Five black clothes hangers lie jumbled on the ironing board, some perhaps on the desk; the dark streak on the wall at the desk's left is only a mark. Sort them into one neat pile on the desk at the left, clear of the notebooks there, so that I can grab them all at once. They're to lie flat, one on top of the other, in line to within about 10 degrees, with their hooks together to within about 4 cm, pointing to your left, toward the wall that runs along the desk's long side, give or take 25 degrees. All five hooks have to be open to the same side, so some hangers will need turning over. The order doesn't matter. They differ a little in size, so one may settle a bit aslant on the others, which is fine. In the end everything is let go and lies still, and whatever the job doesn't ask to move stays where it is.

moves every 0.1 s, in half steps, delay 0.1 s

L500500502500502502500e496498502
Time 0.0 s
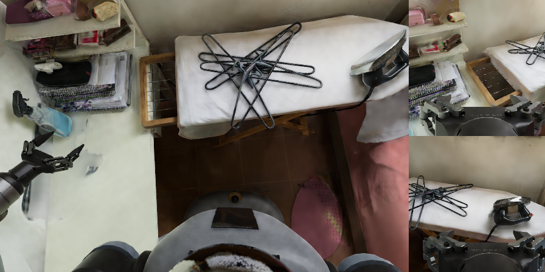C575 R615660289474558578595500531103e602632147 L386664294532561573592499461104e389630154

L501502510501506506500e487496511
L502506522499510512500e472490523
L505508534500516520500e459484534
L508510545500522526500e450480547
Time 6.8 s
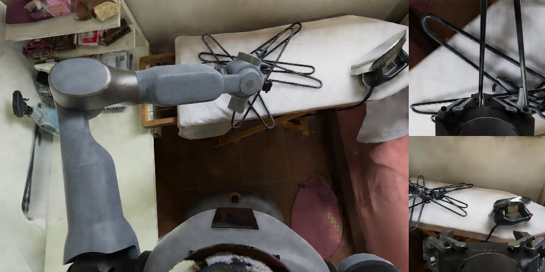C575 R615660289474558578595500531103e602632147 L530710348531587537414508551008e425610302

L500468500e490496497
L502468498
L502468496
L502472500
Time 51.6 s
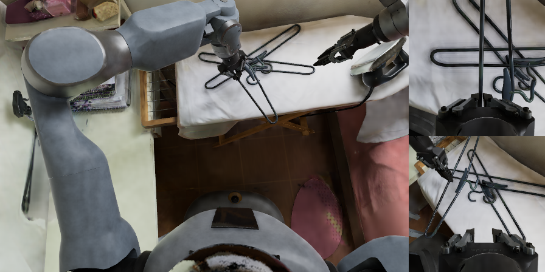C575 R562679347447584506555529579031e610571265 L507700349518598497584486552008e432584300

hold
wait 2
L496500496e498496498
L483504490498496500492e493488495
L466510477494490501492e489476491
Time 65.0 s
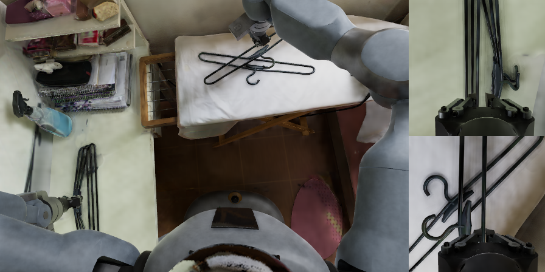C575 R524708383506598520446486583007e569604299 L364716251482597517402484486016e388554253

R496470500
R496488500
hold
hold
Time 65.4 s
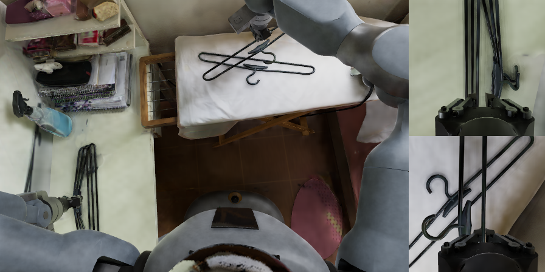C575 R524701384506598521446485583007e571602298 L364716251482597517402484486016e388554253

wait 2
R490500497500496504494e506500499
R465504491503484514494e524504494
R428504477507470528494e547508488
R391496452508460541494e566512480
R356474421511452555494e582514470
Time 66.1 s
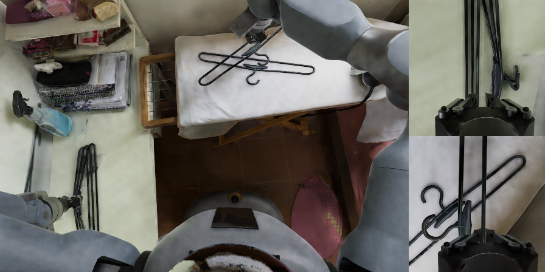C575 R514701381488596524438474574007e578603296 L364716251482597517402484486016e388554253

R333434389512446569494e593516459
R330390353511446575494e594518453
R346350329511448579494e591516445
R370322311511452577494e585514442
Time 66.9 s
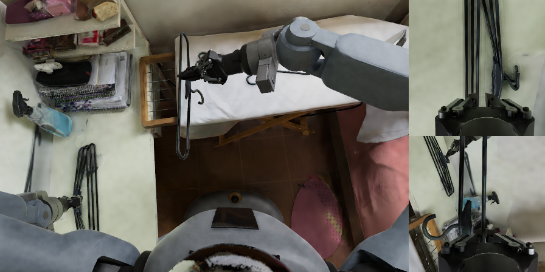C575 R464650327407537501465411528007e609608278 L364716251482597517402484486016e388554253

R496470460501494510494e511502489
R499494490
hold
hold
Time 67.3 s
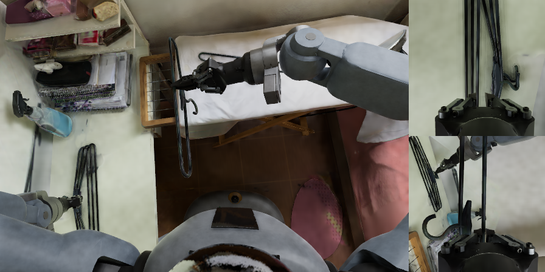C575 R463640316404526495474407526007e613609274 L364716251482597517402484486016e388554253

hold
L508504499500500496500e498500496
L532512499501496486500e489504487
L564520498500490474500e478508474
L597524503501486464500e468512463
L630522516504482451500e462520453
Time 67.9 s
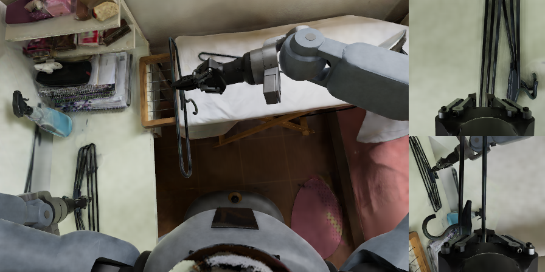C575 R463640316404526495474407526007e613609274 L372718250492598516402495482016e386555250

L659510529506480439500e455526446
L679488548508480431500e452534440
L691458565511478425500e452542438
L693424585515476418500e452550438
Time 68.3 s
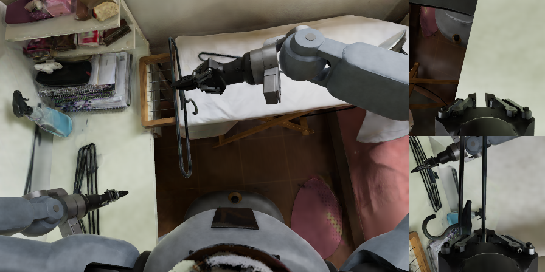C575 R463640316404526495474407526007e613609274 L405720254532593520412536469016e377560240

L681390594516478412500e454558442
L658358604518478412500e457564448
L626334607518478412500e464566453
L596318600518482414500e468568461
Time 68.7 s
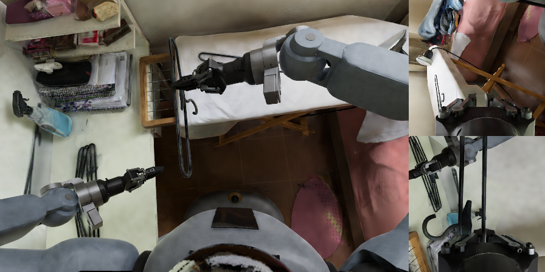C575 R463640316404526495474407526007e613609274 L447693276579546540467587464016e367573227

L558320589519484420500e473566470
L525328578517484426500e480562478
L502350564514488436500e484556483
L488380547511490449500e489546489
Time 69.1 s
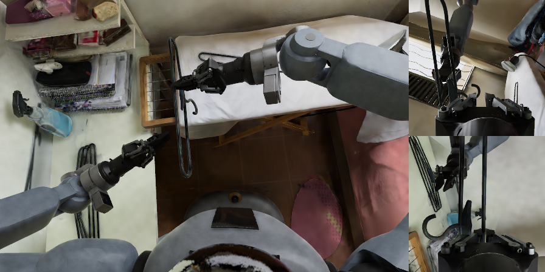C575 R463640316404526495474407526007e613609274 L458656293585491553525593475016e361586221

L485412534508492461500e491534493
L490452519504496478500e496522496
L495482509501500492500e498508498
L496498502
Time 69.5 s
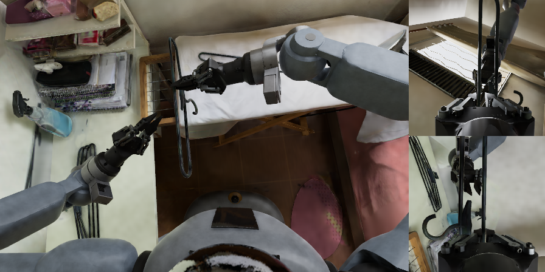C575 R463640316404526495474407526007e613609274 L457641299578470555547586481016e360593220

hold
hold
hold
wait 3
L509496507500500500514
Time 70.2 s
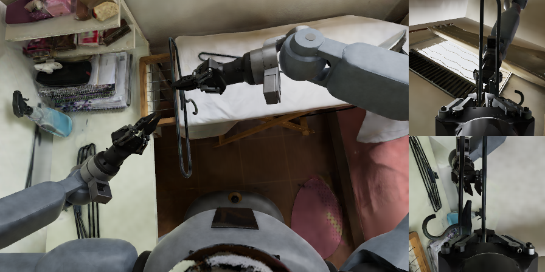C575 R463640316404526495474407526007e613609274 L456641299578469555548586481016e360593220

L517492512500500500514
L519490512500500500510
L519490510
L519490510
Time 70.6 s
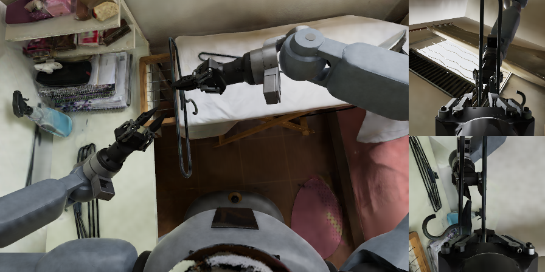C575 R463640316404526495474407526007e613609274 L458640301578469555548586480029e359594220

L517492510
L515492509500500502500
L513492509
L513492507
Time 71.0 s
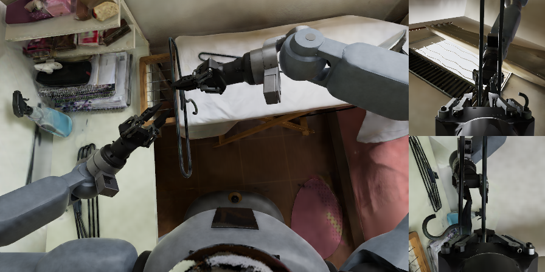C575 R463640316404526495474407526007e613609274 L462638303578470555547586480029e359596220

L513494507
L508496503
L506496503
L509496505
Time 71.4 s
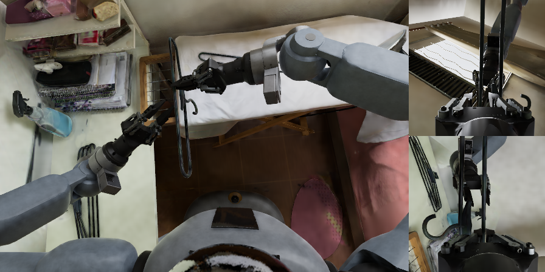C575 R463640316404526495474407526007e613609274 L463638305578470555547586480029e359597219

L511496505
L511496505
L509496505
L509494505
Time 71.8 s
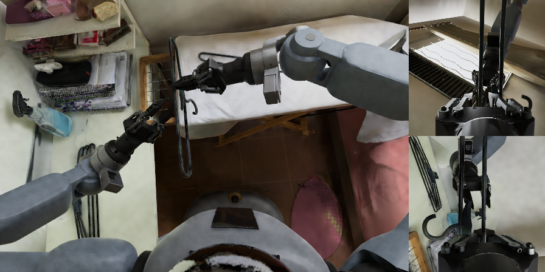C575 R463640316404526495474407526007e613609274 L465637306578470555547586480029e359599220

L509496505
L511496505
L511496505
L506494503
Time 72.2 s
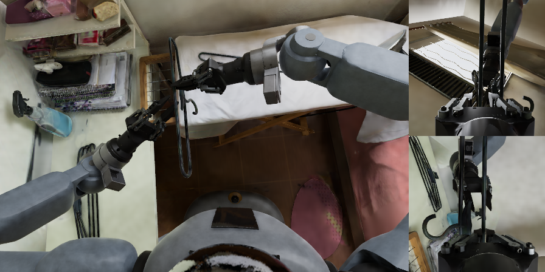C575 R463640316404526495474407526007e613609274 L467637307578470555547586480029e359600220

L504496502
L506498503
L504498502
hold
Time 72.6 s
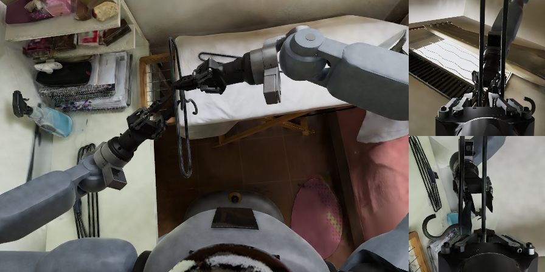C575 R463640316404526495474407526007e613609274 L467636307578470555547586480029e359601220

L502498500500502500470
L502498500500502500470
L500500502500500500481
L498500502500500500493
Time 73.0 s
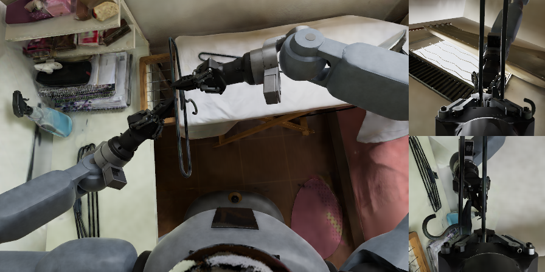C575 R463640316403526495474407526007e613609274 L468636307579470554547586480008e358601220

L498500502500500500493
L498500502500500500493
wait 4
R500500500500498500525
R500500500500498500525
R500500500500500500520
R498498500500500500507 L504498496
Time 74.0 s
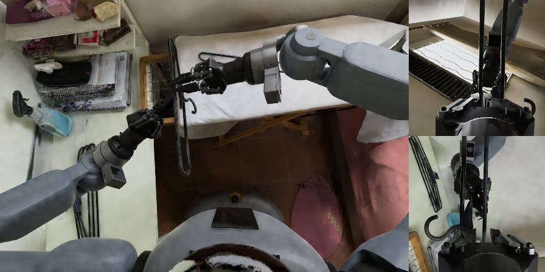C575 R463640316404526494473407525027e613609274 L467636308578470555547586480008e358601220

L504498496
L504500496
hold
hold
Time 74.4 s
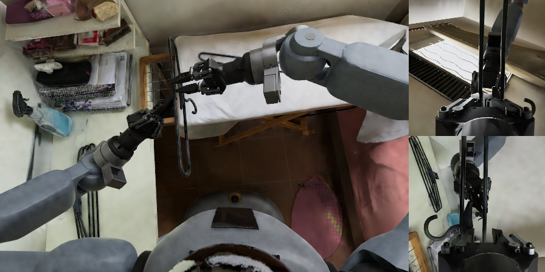C575 R463640316404526494473407526031e613609274 L468636308578470554547586480008e358601220

R512496501
R524494502
R528492503
R522494500
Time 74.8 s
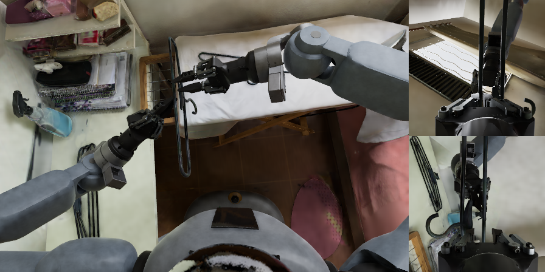C575 R466639316404526494473407526031e614608273 L468636307578470554547586480008e358601220

R518494498
R514496499
R512496499
R510498499
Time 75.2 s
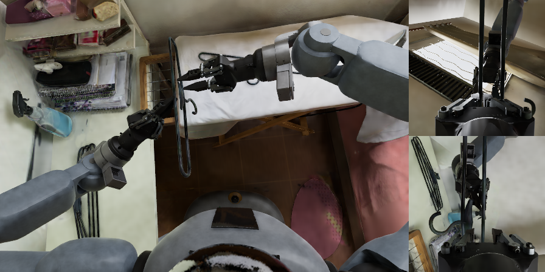C575 R469638317404526494473407526031e616608271 L468636307578470554547586480008e358601220

R510498499
R512496499
R510496499
R506498499
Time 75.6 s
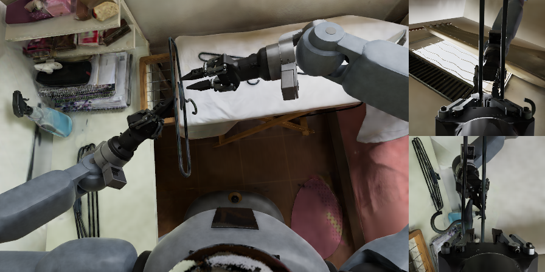C575 R471638317404526494473407526031e617607269 L468636307578470554547586480008e359601220

hold
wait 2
L499518494501500512493e502480498
L490568479506504546493e510434495
L470624463512510581493e522384496
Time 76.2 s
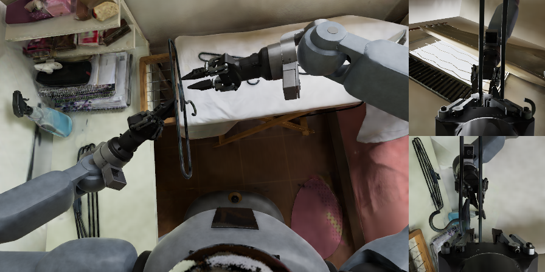C575 R471638317404526494473407525031e617607269 L468637307579472554544588480008e359600220

L438648458513512597493e536364501
L418634461512514589493e543376506
L434586476508510560493e533420507
L467534493502504524493e514468505
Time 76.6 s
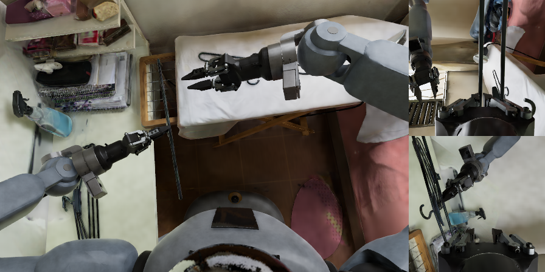C575 R471638317404526494473407525031e618607269 L458664298586521546482598488008e365575219

L492506501
L496502502
hold
hold
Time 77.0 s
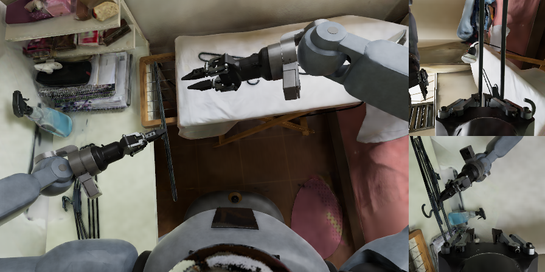C575 R471638317404526494473407525031e618607269 L454668297585529544472595490008e367571220

L483524494499498510493e502494500
L443588467495498533493e508484497
L383656432490500563493e514472497
L316690399486500586493e522460496
L259680370485502596493e528454493
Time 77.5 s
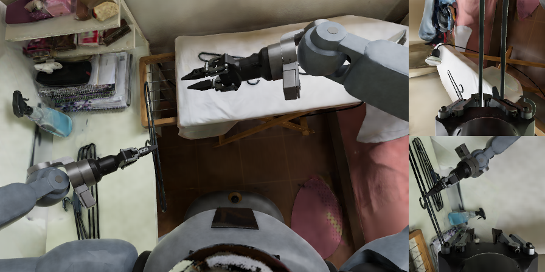C575 R471638317404526494473407525031e618607269 L437691286570558542442580486008e369567220

L225642349485502598493e529452491
L223586347487504594493e531454491
L256534356487504580493e529458491
L315500389491504559493e524468494
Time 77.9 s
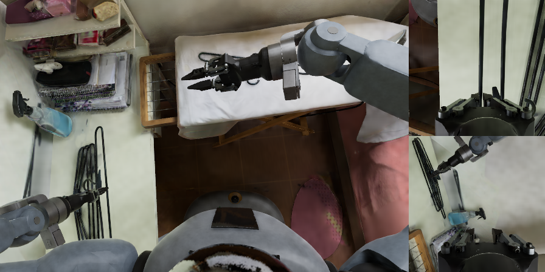C575 R471638317404526494473407525031e618607269 L383716256517593532404524484008e375558218

L387490432495502537493e516480495
L456492476499500514493e506492497
L492496499
L496498502
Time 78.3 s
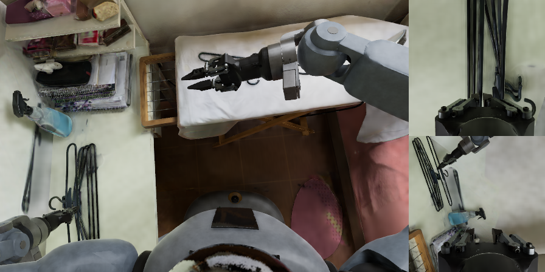C575 R471638317404526494473407525031e618607269 L364716243497596529401501485008e377554218

L496498502
L496498502
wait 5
L498512500
L498524500502500502493
L500530498
L502530496
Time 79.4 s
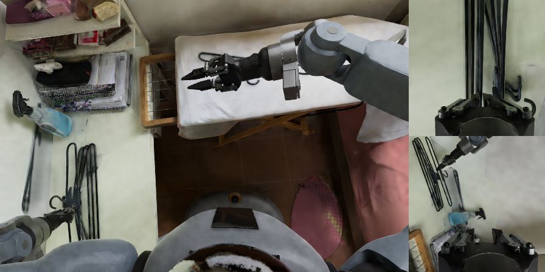C575 R471638317404526494473407525031e618607269 L363718244496595530401501485008e376557218

L498530498500502502493
L498530498
L500530496
L500530496
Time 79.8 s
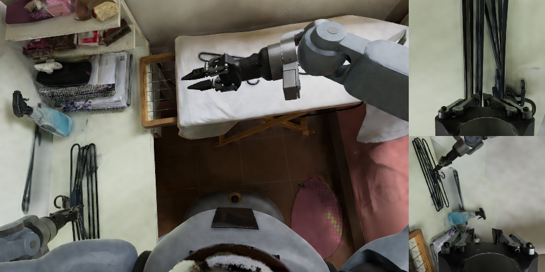C575 R471638317404526494473407525031e618607269 L363724244495595531401500485008e372562218

L502518496
L500512496
L500514496
L502514496
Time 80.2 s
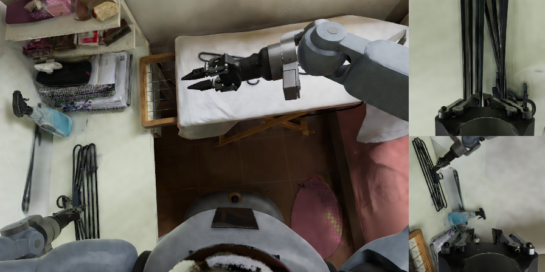C575 R471638317404526494473407525031e618607269 L363727244495595531401500485008e370566218

L502510496
L500506496
L500504496
L502502496500500500514
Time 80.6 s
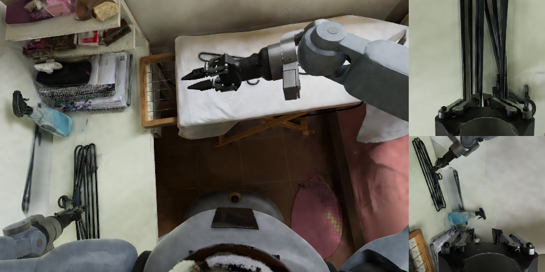C575 R471638317404526494473407525031e618607269 L363729244495595531401500485008e369567219

L502502496500500500509
L504502496500500498506
L504502498
hold
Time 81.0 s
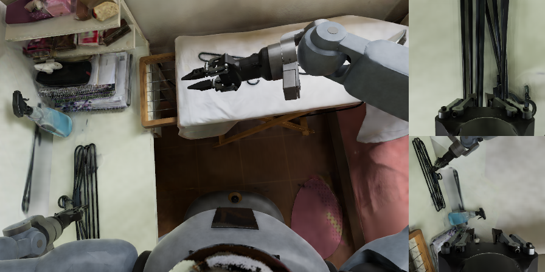C575 R471638317404526494473407525031e618607269 L363729244496595531401500486016e369568219

hold
L500492498
L500484496
L502476496
L506472495
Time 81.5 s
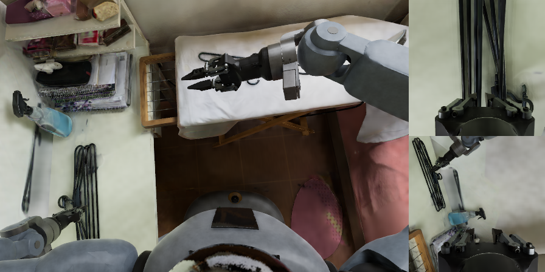C575 R471638317404526494473407525031e618607269 L362728243495595531401500486016e369566219

L506470495
L504476496
L504476496
L506472495
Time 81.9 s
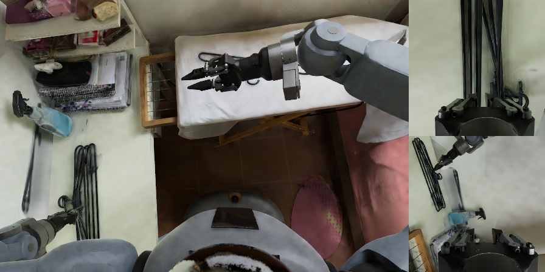C575 R471638317404526494473407525031e618607269 L362722242496595531401500486016e373560218

L506470495
L506472495
L504472496
L504480496
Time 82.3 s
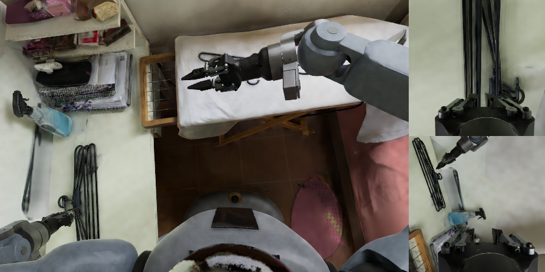C575 R471638317404526494473407525031e618607269 L362717242495595531401500486016e376556218

L506492497
L506500497
L504500498
hold
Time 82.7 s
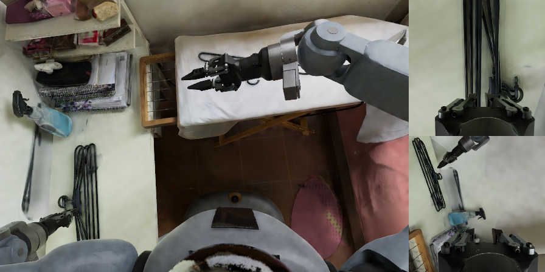C575 R471638317404526494473407525031e617607269 L363714241496595531401500486016e378553218

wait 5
R503512516496506498500e498500502
R516542563485518491500e493498509
R537586621472534480500e486498517
R568628666459550470500e478496526
R605660681448560463500e473494529
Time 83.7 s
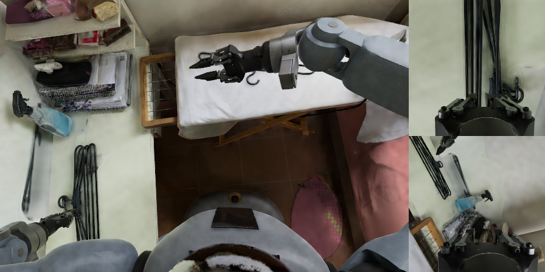C575 R477650332407535506471415544031e615607271 L363714241496595531401500485016e378553218

R641678674440566459500e469494531
R666680647436568460500e467494533
R679662614434566464500e465492533
R676632580437562470500e465492531
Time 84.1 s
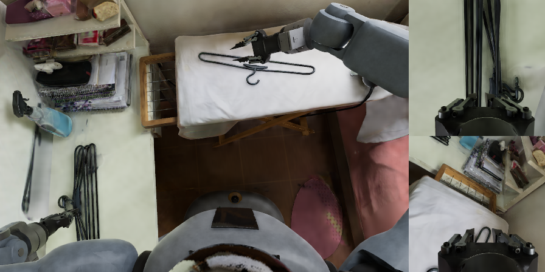C575 R505686362428566521483454587031e609606278 L363714241496595531401500485016e378553218

R658594556444556477500e466492527
R626560537454548484500e470494523
R591532526467536491500e478496518
R554514515482520496500e485498511
